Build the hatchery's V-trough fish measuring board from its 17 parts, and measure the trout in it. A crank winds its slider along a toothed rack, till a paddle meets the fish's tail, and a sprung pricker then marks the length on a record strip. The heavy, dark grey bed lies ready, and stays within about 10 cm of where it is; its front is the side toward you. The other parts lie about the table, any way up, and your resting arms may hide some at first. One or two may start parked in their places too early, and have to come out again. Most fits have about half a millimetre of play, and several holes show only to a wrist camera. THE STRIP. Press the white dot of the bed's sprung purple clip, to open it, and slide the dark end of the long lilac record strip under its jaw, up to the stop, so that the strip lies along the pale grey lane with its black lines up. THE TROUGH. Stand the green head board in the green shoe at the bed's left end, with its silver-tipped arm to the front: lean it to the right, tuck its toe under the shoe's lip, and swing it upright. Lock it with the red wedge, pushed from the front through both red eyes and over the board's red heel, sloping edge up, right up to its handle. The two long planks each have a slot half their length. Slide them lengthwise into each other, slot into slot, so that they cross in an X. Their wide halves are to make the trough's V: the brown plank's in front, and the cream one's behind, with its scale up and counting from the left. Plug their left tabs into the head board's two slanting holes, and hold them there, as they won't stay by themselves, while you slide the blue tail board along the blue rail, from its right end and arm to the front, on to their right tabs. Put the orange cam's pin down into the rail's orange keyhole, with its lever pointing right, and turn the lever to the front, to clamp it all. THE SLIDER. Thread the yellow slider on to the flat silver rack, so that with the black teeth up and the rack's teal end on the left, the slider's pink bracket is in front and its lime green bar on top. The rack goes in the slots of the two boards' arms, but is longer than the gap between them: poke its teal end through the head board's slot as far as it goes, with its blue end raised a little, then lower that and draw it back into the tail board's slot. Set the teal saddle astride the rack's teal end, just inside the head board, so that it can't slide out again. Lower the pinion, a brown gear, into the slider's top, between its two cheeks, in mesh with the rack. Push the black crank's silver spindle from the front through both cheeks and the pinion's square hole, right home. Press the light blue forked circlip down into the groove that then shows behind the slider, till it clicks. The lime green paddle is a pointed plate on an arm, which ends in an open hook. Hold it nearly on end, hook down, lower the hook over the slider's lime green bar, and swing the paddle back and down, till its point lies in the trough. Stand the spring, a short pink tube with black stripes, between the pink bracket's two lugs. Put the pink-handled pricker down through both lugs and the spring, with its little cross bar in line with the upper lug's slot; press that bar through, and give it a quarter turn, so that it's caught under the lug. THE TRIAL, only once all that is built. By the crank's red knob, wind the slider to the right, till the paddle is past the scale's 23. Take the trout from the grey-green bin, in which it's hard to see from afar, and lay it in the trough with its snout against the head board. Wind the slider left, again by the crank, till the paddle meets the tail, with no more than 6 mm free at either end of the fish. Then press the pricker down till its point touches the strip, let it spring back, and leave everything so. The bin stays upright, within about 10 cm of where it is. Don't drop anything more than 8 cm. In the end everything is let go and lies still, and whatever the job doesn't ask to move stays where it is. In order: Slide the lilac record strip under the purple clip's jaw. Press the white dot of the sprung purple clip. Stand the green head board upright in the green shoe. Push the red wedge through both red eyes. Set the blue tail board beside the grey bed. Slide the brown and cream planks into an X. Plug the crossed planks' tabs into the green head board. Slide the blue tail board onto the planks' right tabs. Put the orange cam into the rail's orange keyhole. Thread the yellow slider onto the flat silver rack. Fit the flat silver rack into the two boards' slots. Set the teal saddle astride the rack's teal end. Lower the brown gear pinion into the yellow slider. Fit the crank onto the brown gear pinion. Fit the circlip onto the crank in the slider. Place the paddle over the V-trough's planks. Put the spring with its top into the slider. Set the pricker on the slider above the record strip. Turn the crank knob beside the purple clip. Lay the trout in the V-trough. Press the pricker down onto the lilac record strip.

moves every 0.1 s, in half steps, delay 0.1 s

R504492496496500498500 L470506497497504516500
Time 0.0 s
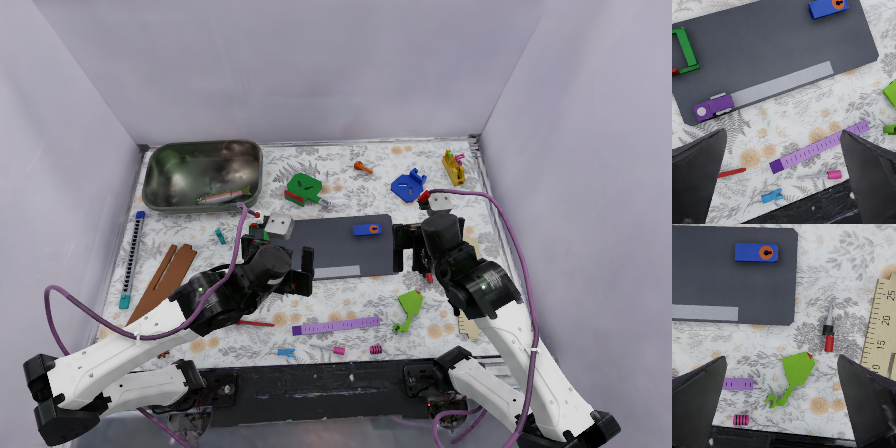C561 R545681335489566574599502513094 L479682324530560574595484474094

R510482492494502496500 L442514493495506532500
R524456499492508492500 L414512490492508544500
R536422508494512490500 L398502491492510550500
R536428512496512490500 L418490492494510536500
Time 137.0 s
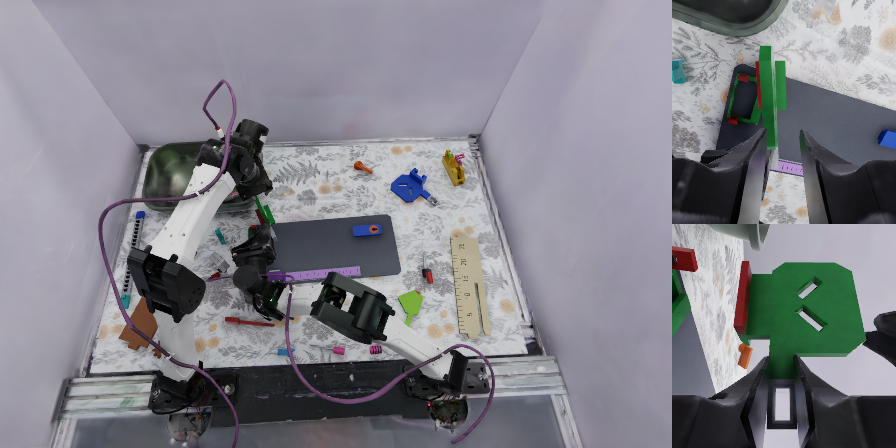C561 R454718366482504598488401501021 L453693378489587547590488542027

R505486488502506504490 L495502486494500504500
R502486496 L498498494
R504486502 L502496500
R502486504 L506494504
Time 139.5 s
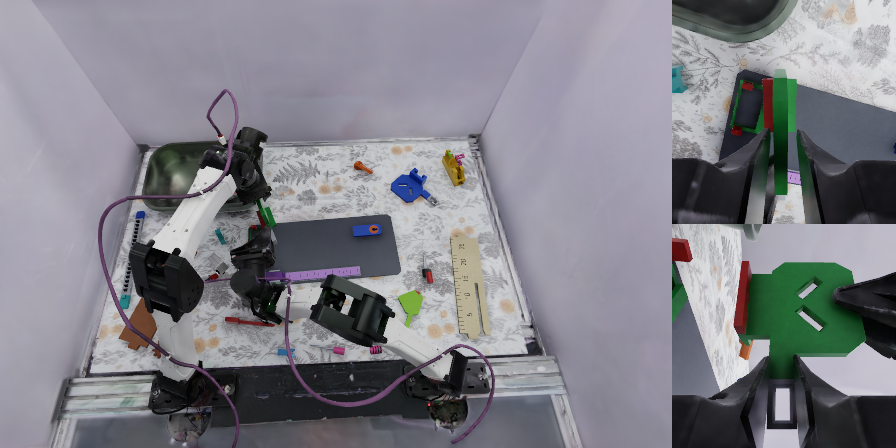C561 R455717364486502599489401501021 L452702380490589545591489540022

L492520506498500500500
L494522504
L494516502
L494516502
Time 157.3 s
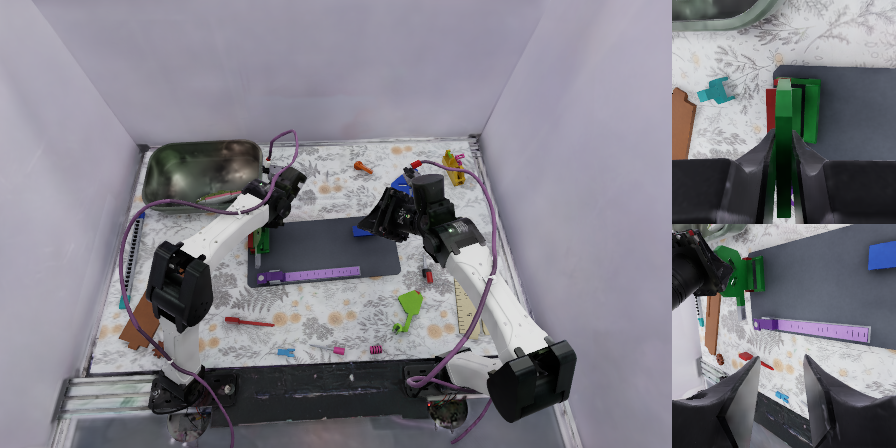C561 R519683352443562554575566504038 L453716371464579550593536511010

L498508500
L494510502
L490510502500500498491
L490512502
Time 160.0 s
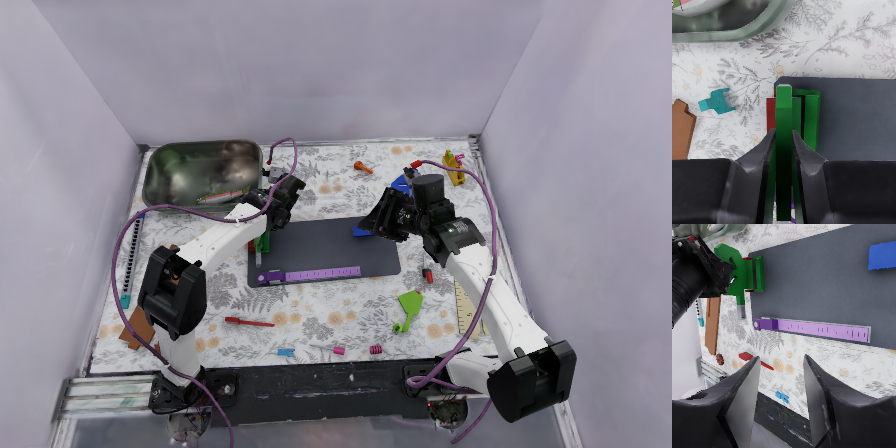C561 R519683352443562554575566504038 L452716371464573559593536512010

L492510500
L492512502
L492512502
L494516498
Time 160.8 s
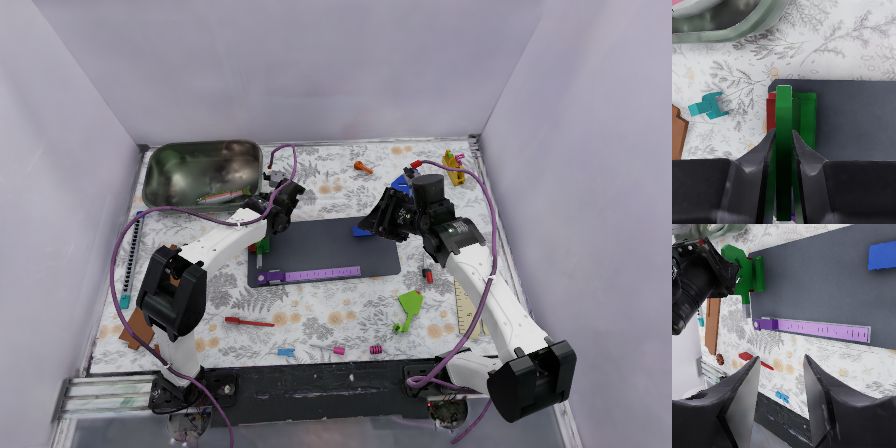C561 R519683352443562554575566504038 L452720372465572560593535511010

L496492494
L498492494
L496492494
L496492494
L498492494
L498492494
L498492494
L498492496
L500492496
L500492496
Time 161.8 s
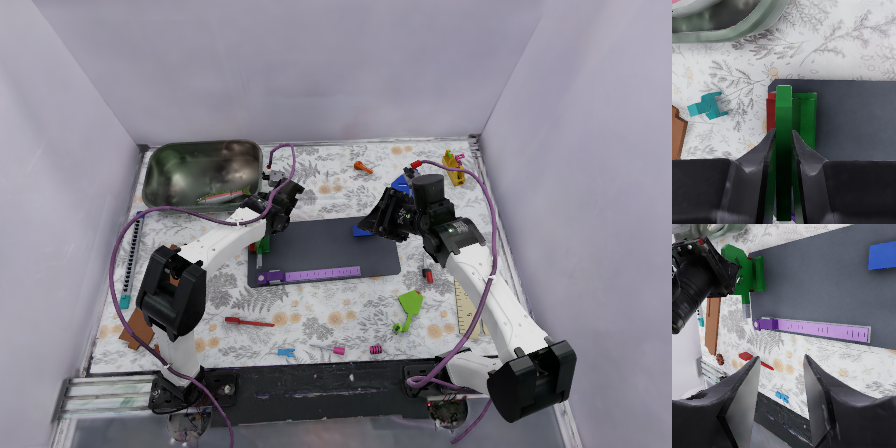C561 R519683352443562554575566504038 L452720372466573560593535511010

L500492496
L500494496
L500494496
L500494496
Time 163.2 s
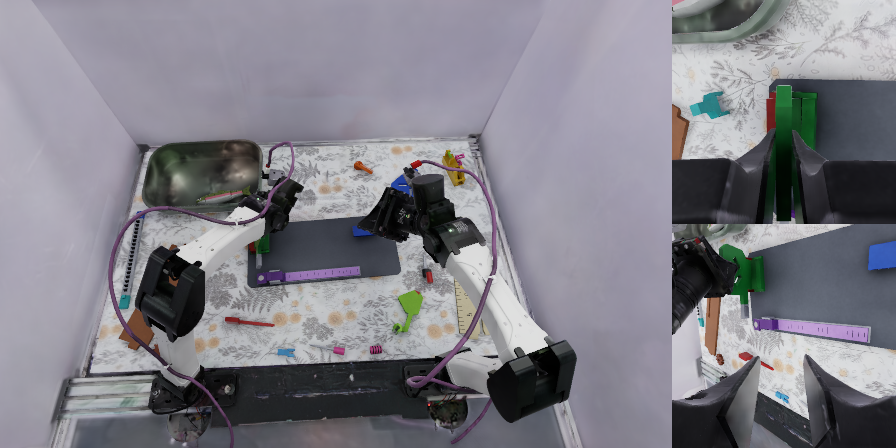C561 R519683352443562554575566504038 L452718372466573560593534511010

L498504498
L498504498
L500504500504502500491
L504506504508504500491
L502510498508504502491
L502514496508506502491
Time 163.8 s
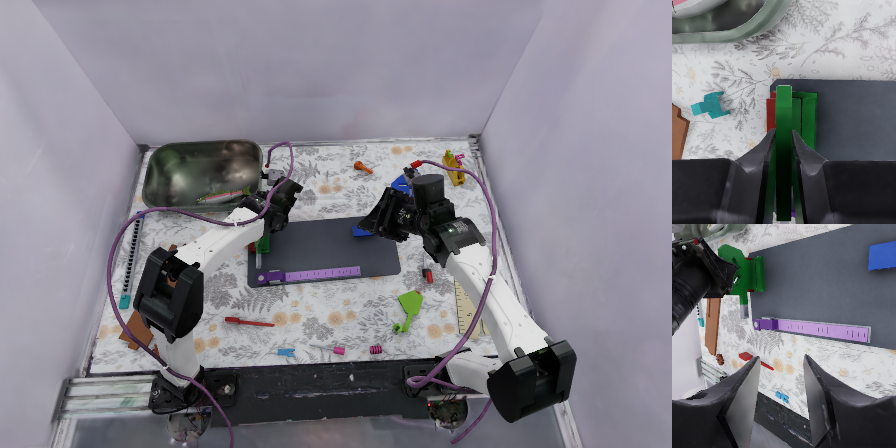C561 R519683352443562554575566504038 L452718371467572561594533512010

L502520494506506504491
L504520494504506504491
L504522496502504506491
L502522498500502506491
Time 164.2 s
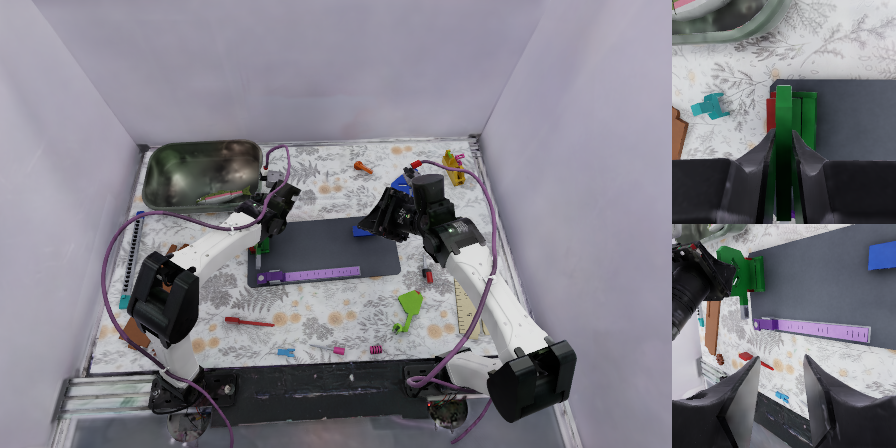C561 R519683352443562554575566504038 L452718371468571563594532511010

L502522498
L502522498
L502522498
L502520498
L502518498
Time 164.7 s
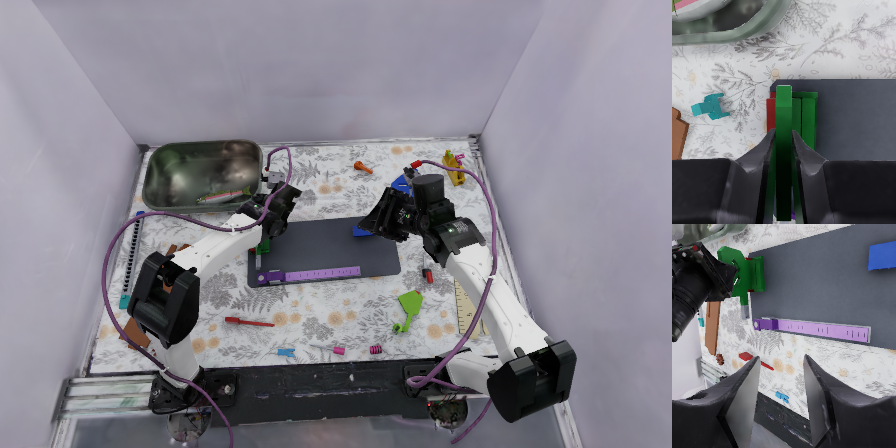C561 R519683352443562554575566504038 L452718371468570564594533511010

L502516500
L500514500
L500514500
L500512500
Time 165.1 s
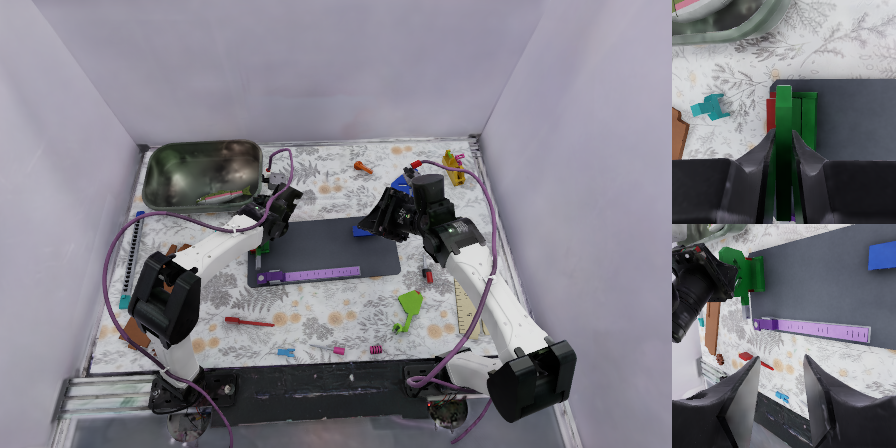C561 R519683352443562554575566504038 L452719371467569564593534511010

L502510500
L502504498
hold
hold
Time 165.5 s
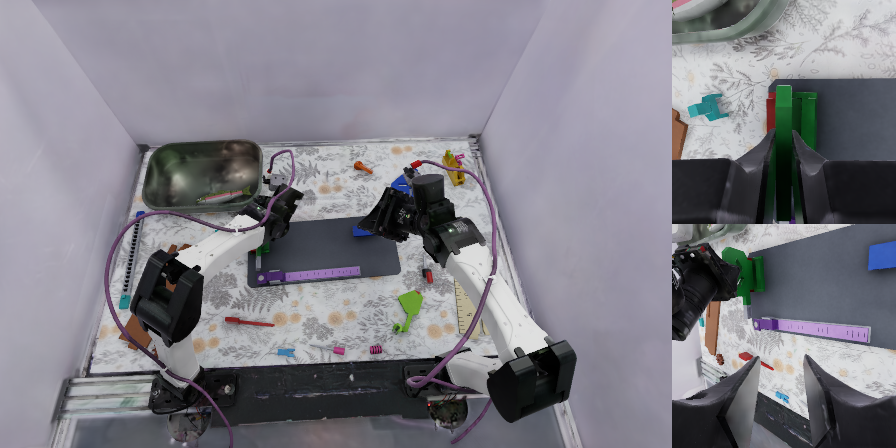C561 R519683352443562554575566504038 L452720371466569564593535511010

hold
L508500500500500496491
L512500503502500494491
L520500503502500492491
L526500505504500490491
L532500507505502488491
L538500510505502486491
L538498512507502484491
L535496514507500482491
L539496516507502478491
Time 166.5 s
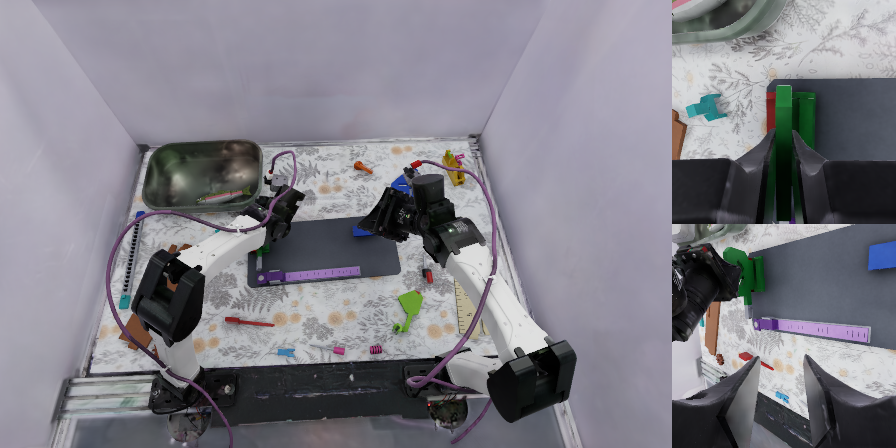C561 R519683352443562554575566504038 L453720371466569564593536510010

L539494516507502474491
L541494516507502468491
L543492518510504460491
L541490518510504454491
L539490516510504448491
L537488518510504448491
L539488516510504450491
L539488516508506454491
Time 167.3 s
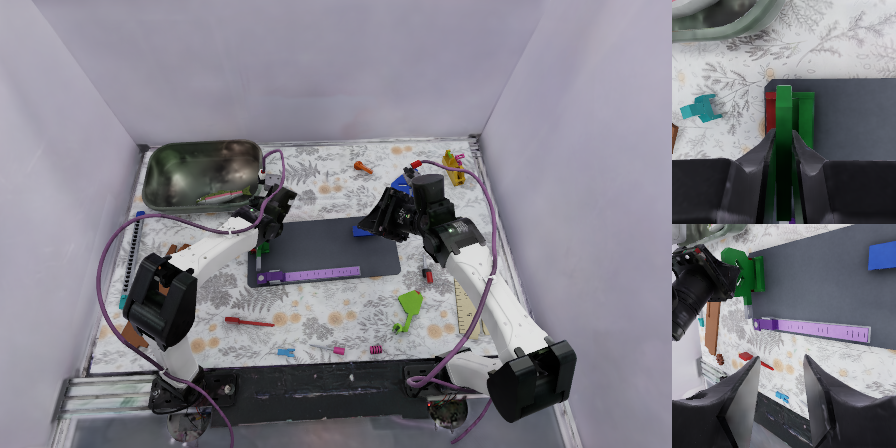C561 R519683352443562554575566504038 L451720370472571565596528511010

L539488516508506454491
L535488516508504456491
L533488514510504458491
L531490513508504460491
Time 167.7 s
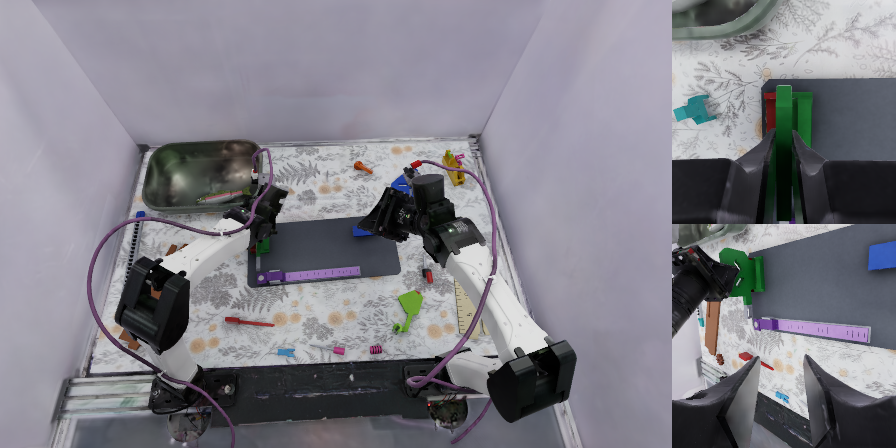C561 R519683352443562554575566504038 L450720370478573565597520511010

L530490511508504462491
L526492511508504464491
L524494511508504464491
L520496509506502466491
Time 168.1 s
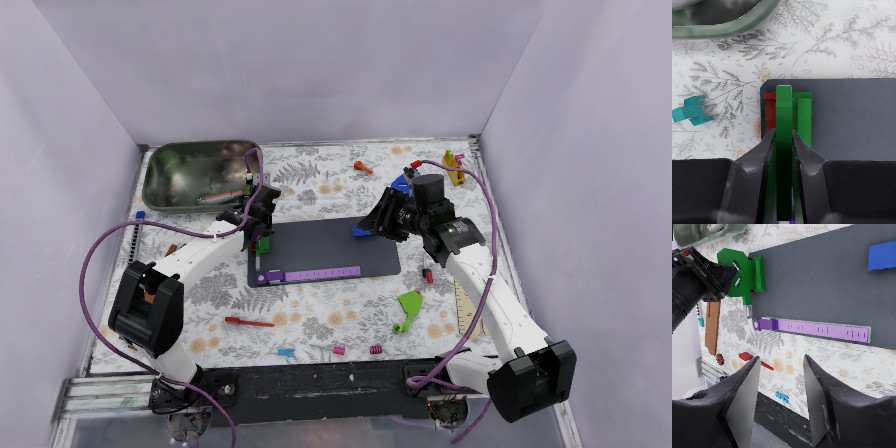C561 R519683352443562554575566504038 L450720370482573566598514510010

L514496507503502470491
L510498506503502474491
L506500504503500478491
L502502502501500482491
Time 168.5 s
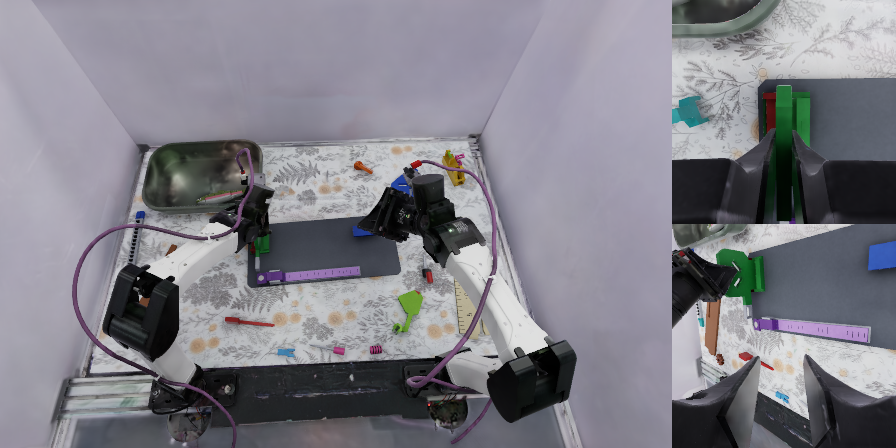C561 R519683352443562554575566504038 L449720370487573567599508510010

L498502502501498484491
L492504500501498486491
L488506499501498488491
L488506497500496490491
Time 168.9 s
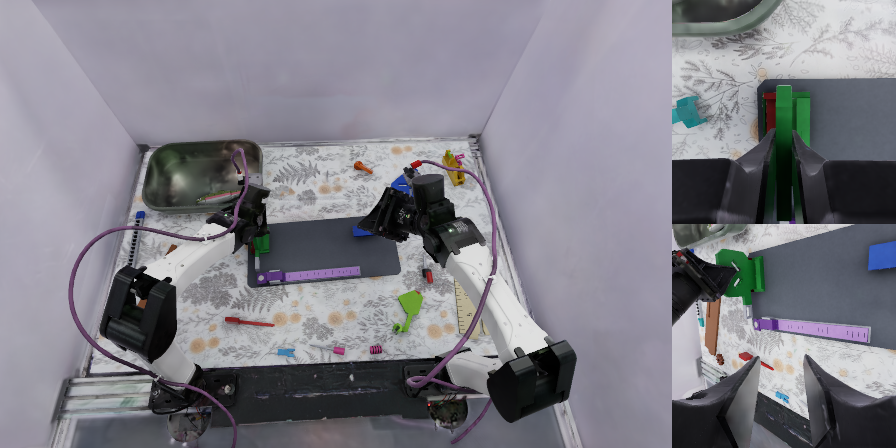C561 R519683352443562554575566504038 L448720370489574567599505510010

L490506500498496492491
L490506500498496494491
L490506500498496494491
L492504500498496494491
L492506500498496494491
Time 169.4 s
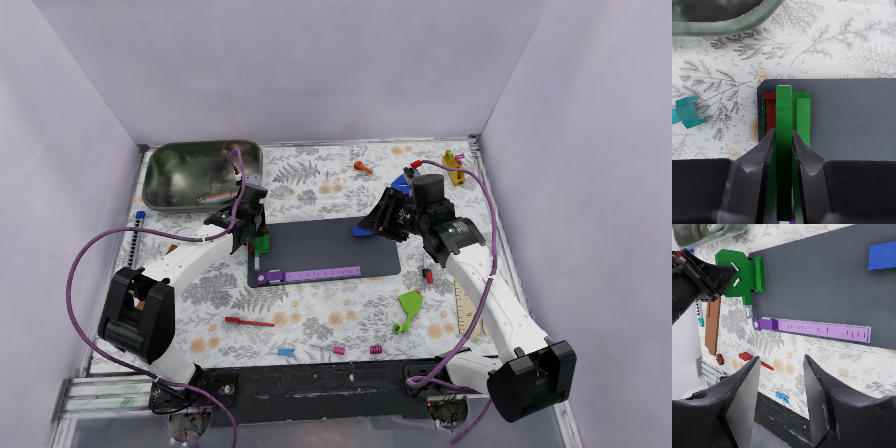C561 R519683352443562554575566504038 L448720370490574567599504510010

L492504500500498494491
L494504500
L496504498
L498504500
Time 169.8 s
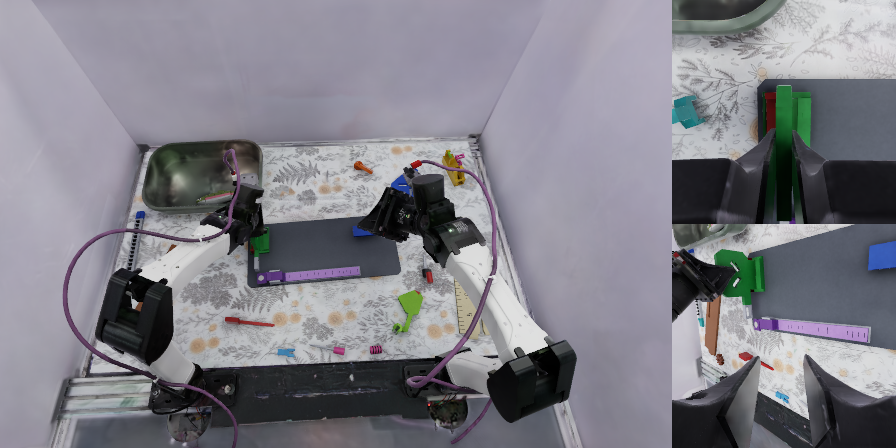C561 R519683352443562554575566504038 L447720370492574567599500511010

L498504500
L498504500
L498504500
L498504500
L498504500
L498504500
L498504500
L498504500
L500504500
L502502500
L502502500500500500529
L502502500500500500529
L502500500500500500526
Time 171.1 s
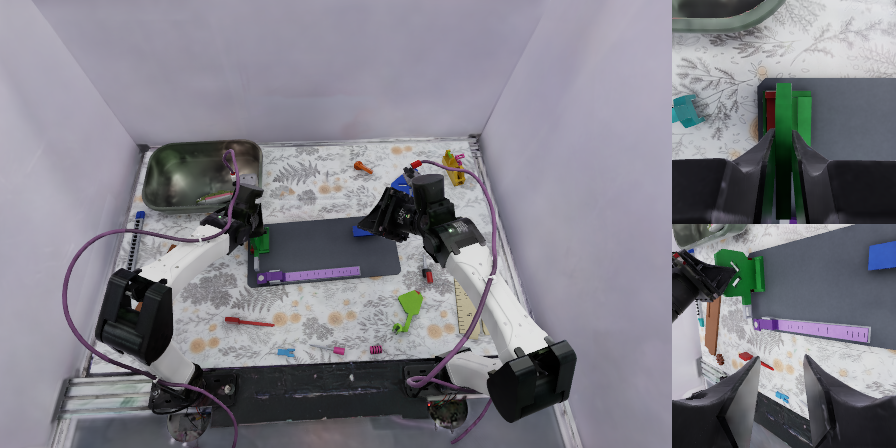C561 R519683352443562554575566504038 L446722368492576565599501511024

L509476522510500496500
L512460537518500495500
L514460539518500495500
L514460539518500495500
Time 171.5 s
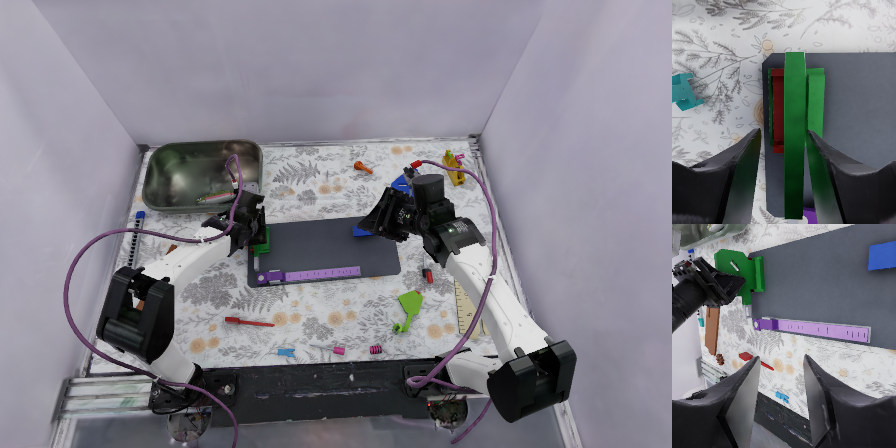C561 R519683352443562554575566504038 L446725365491579560599503511038

L513454521514500495500
L510456496508500498500
L506446466
L500430448498500502500
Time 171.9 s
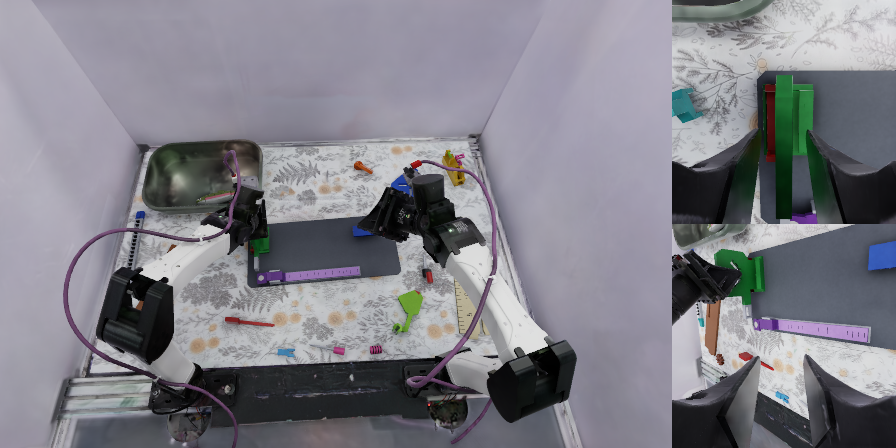C561 R519683352443562554575566504038 L447721368492576564599500511038

L499398444496500504500
L496376448494500506500
L500384456493510512500
L502408454489520518500
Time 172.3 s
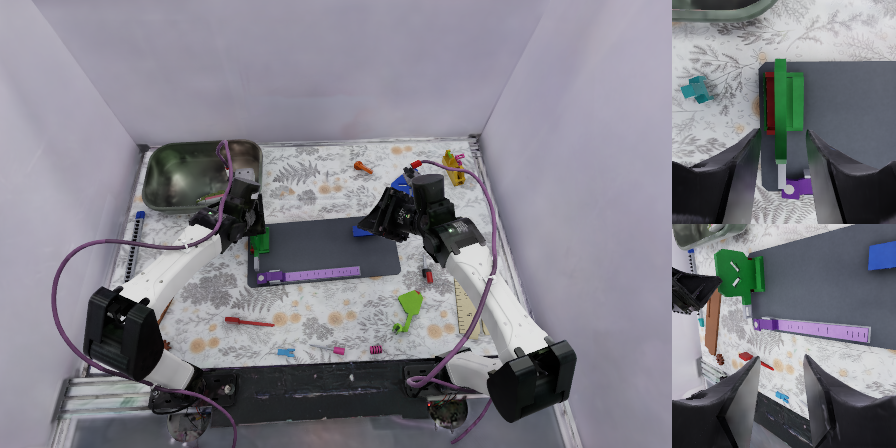C561 R519683352443562554575566504038 L448706365494575566599498510038

L501466436481532527500
L497508424472540535500
L496534416468546539500
L496542416468548539500
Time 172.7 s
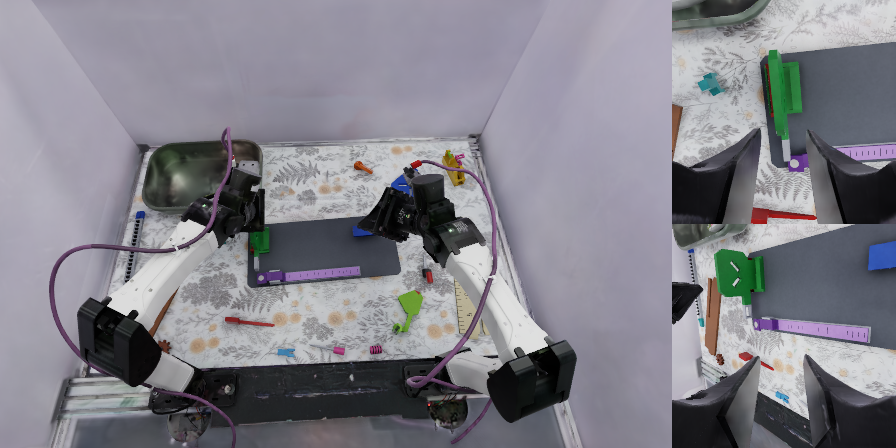C561 R519683352443562554575566504038 L450698360496577563600506499038

L494546416468550539500
L490550411466552537500
L488550411466552537500
L488546413468554535500
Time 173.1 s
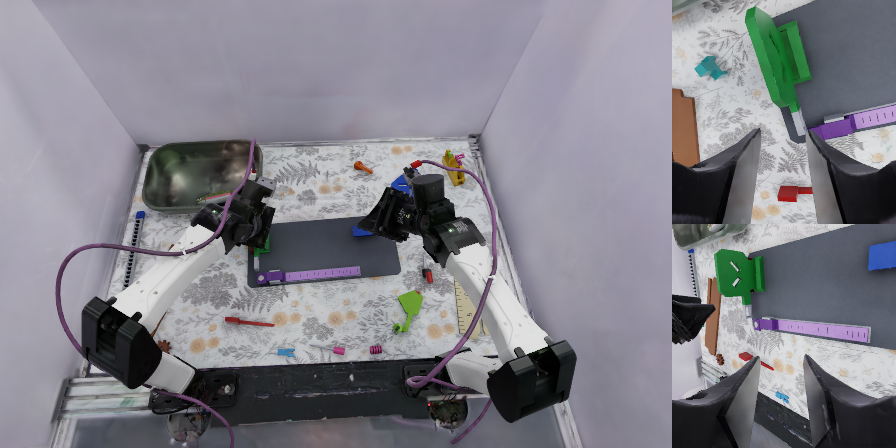C561 R519683352443562554575566504038 L451703352496584554596519478038

L486544413468554533500
L484544415468556533500
L482542415466556533500
L480542415466556533500
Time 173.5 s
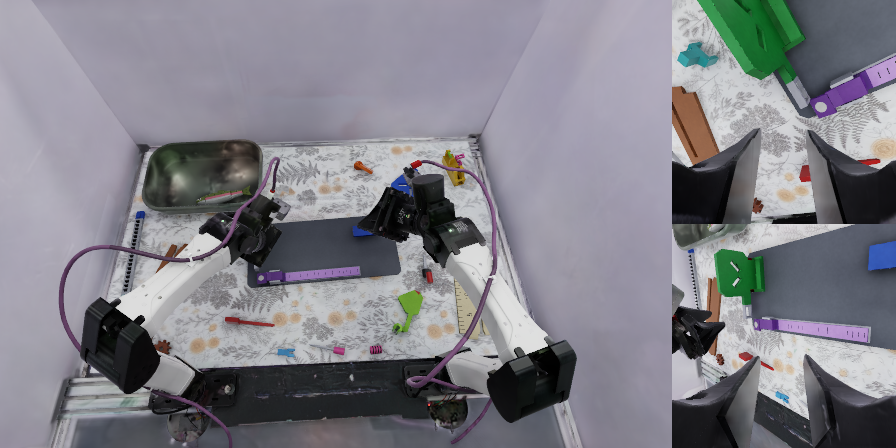C561 R519683352443562554575566504038 L451709343496589545585527455038

L480542415467556531500
L476542415465556530500
L472538415465556530500
L472536417465556528500
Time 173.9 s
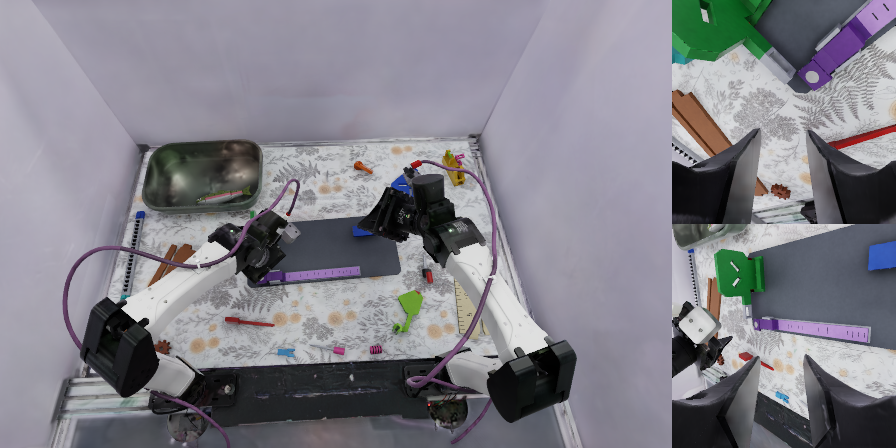C561 R519683352443562554575566504038 L450715335494593535569529433038

L468536414465556528500
L466534414465558528500
L464534416463558528500
L464532416463558528500
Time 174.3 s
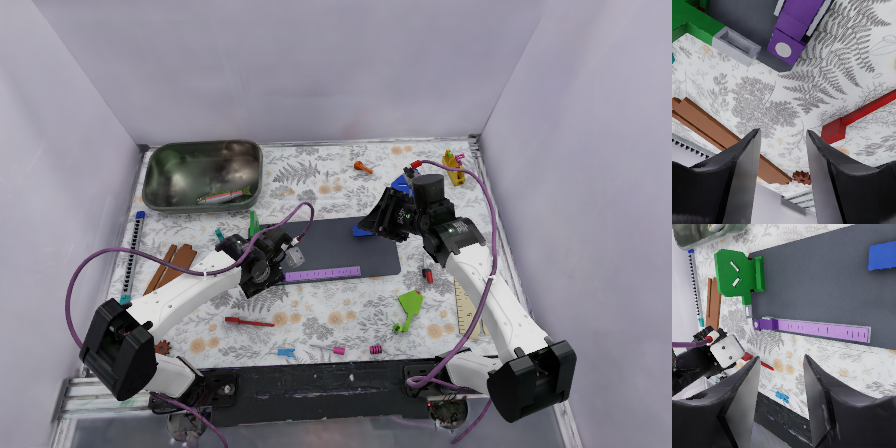C561 R519683352443562554575566504038 L448719327490596526548527417038

L462532418461558526500
L460532418461556526500
L458528420461554524500
L459524426465550522500
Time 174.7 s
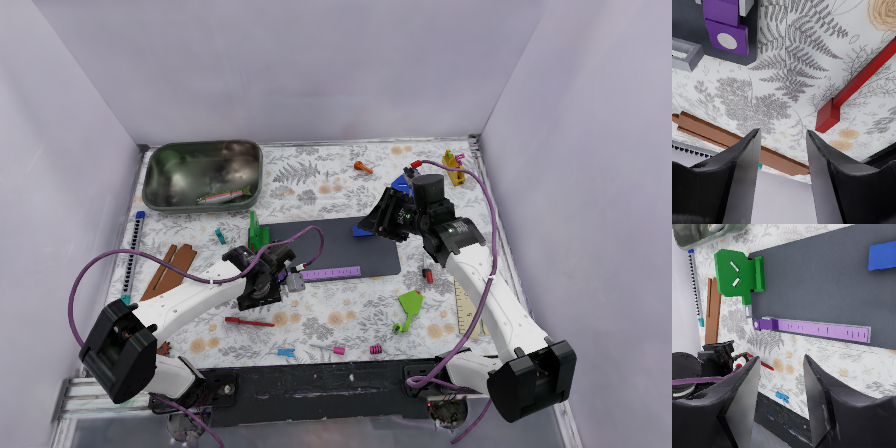C561 R519683352443562554575566504038 L446724319486598517524520405038

L461520432467544521500
L463516440471536517500
L464514446473528515500
L466514448475524515500
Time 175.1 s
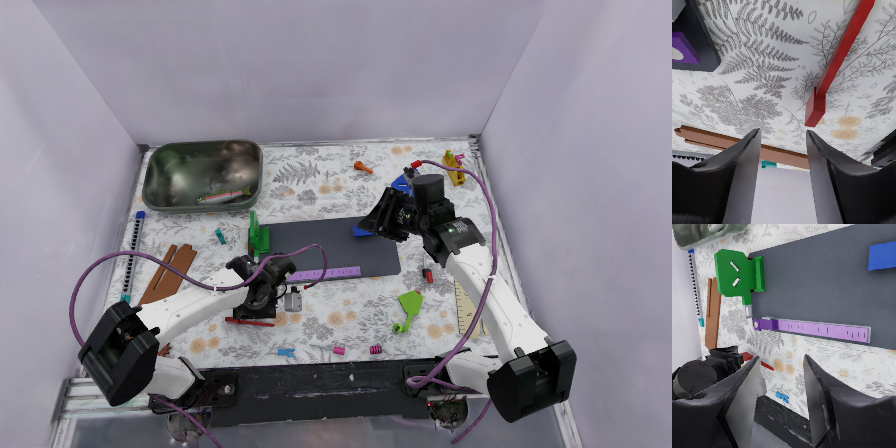C561 R519683352443562554575566504038 L443727314483598510507512401038

L466512450477522515500
L468512451477520515500
L466512450477520513500
L468510454479516513500
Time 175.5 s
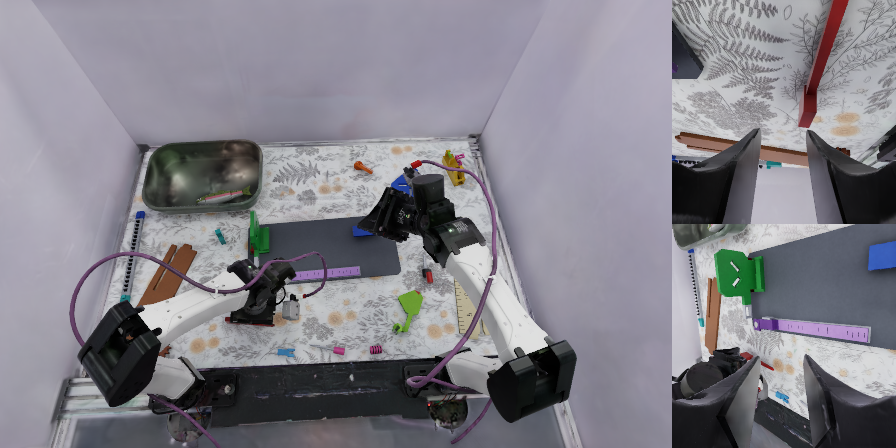C561 R519683352443562554575566504038 L442729312481598508500508400038

L470506457481514511500
L476502463484510509500
L476502465486510509500
L476502465486508509500
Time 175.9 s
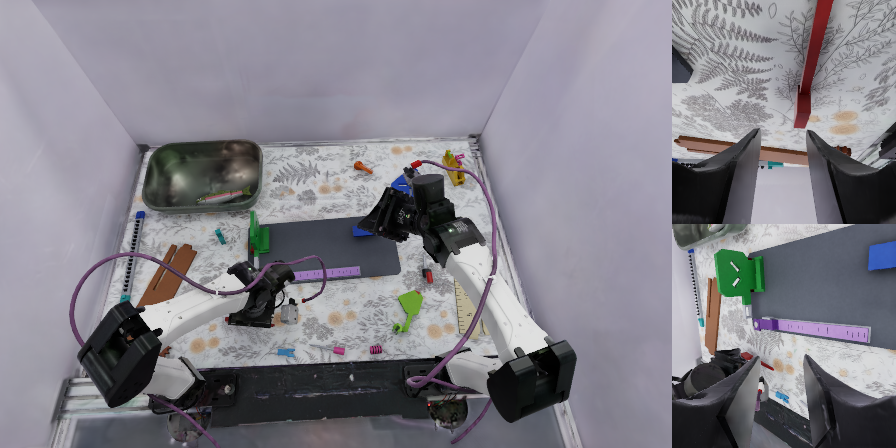C561 R519683352443562554575566504038 L441730311480598506498506400038

L476502465486508509500
L479500469486508509500
L485498477490506508500
L491498486494502506500
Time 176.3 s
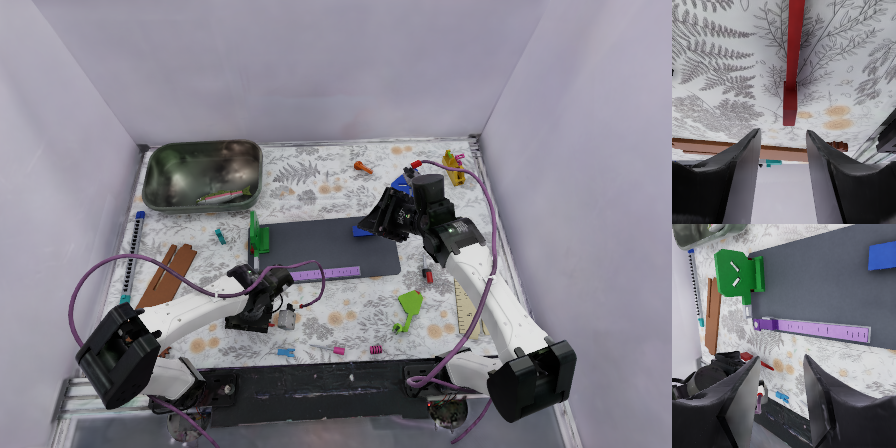C561 R519683352443562554575566504038 L440730308478597503494502400038

L492500492
L496500498
hold
hold
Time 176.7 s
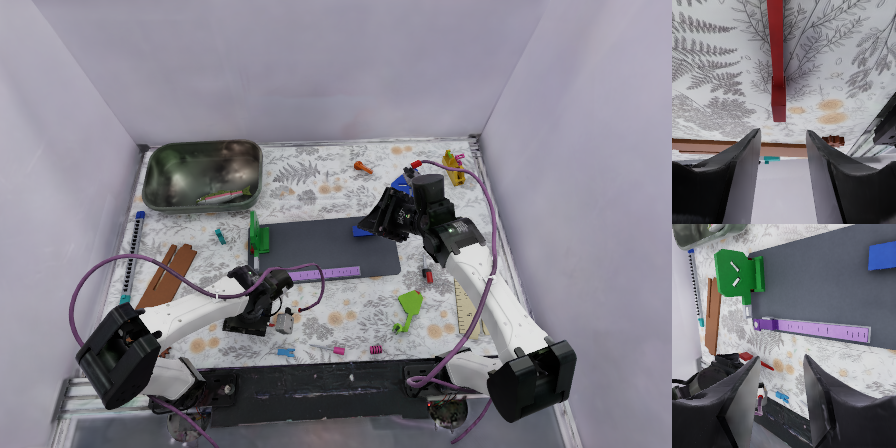C561 R519683352443562554575566504038 L438730306476597501493499400038

hold
L498510510504500498500
L495520518506500498500
L493530520506500498500
L495532522508500496500
L495532520506500496500
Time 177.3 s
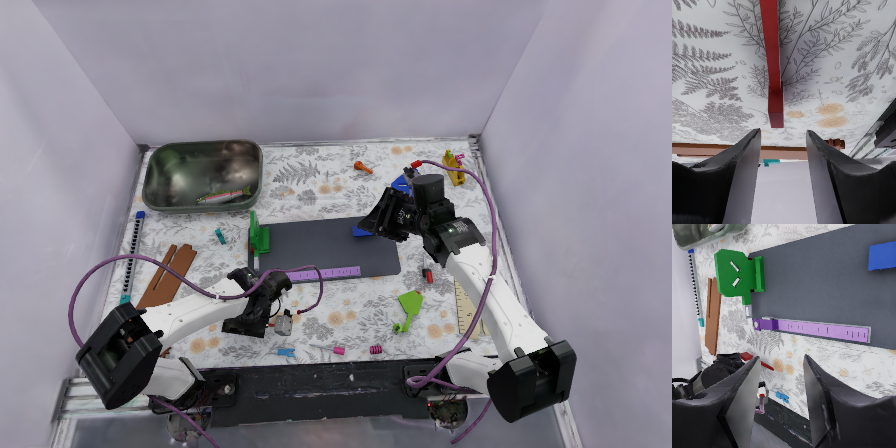C561 R519683352443562554575566504038 L437732306476597501493499400038

L499524518506500498500
L499520516
L497520514504500500500
L492524510
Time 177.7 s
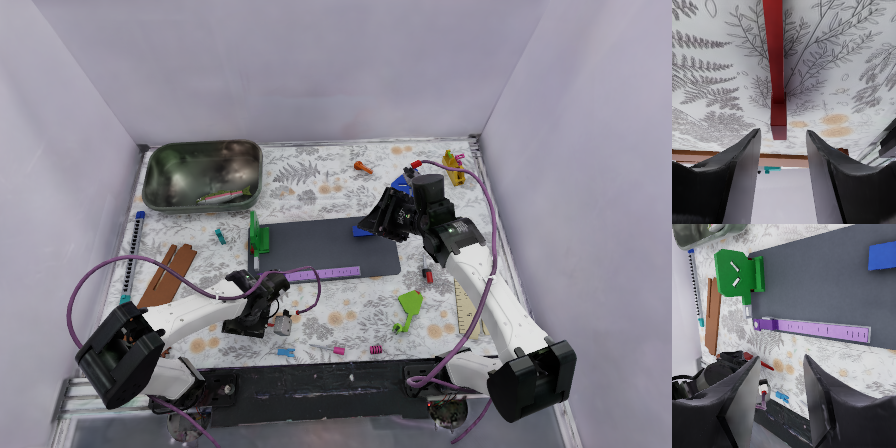C561 R519683352443562554575566504038 L437735306477597502493500400038

L490524510500498504500
L491522512
L495516514
L497512512
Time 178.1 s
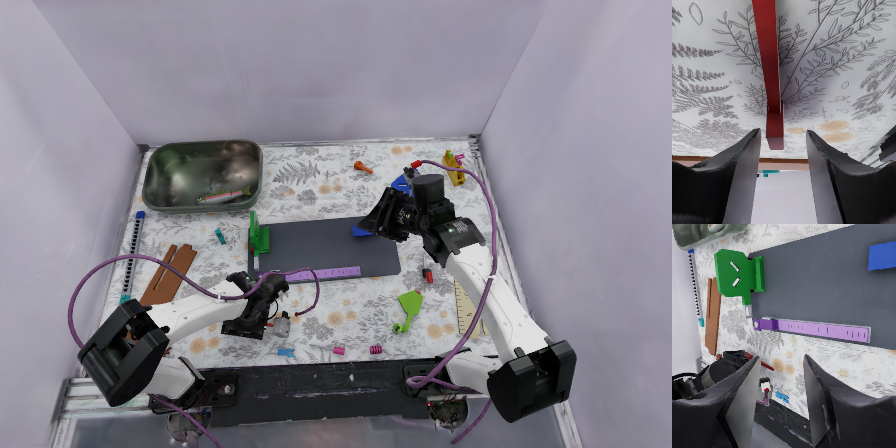C561 R519683352443562554575566504038 L436737306476597500493499400038

L497508512
L497508512
L496508510
L496508510
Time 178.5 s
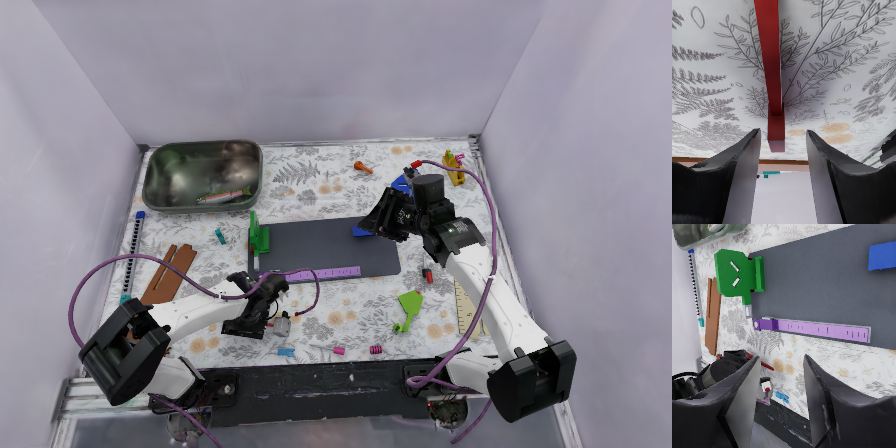C561 R519683352443562554575566504038 L436737306477597501493499400038

L496508510
L498504508
L500502506
hold
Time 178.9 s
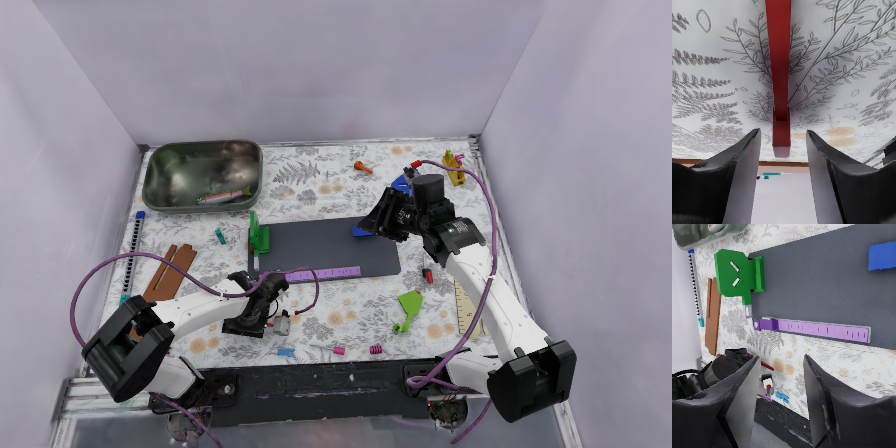C561 R519683352443562554575566504038 L435739307476597501494499400038

hold
L500498500500500500462
L500498500500500500462
L500500498500500500475
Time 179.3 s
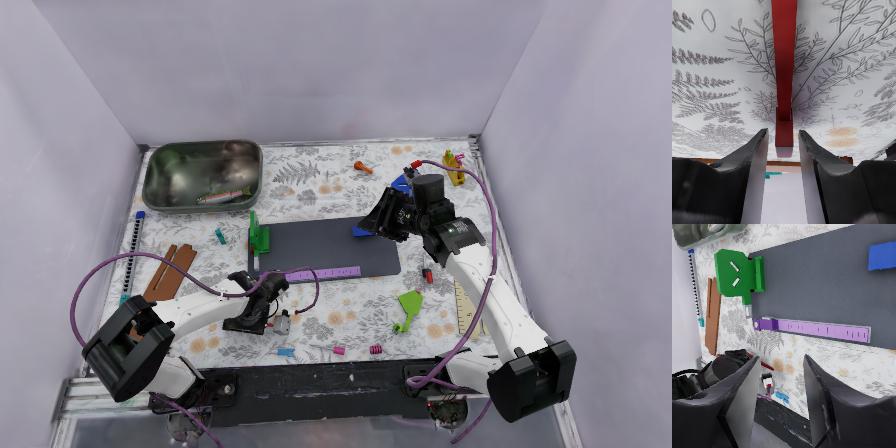C561 R519683352443562554575566504038 L435739308476597502493500400019

L500500498500500500489
L500500498500500500489
L500500498500500500489
L494484494498500502490
L490470490496500504490
L494452494498500502490
L502438502502500498490
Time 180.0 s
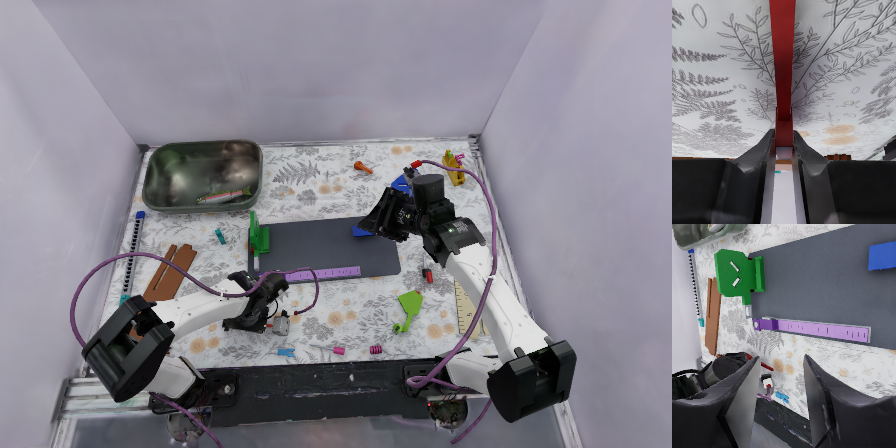C561 R519683352443562554575566504038 L435738307474597500493498400012

L510444510504500496490
L510460510
L502476502
L500484500
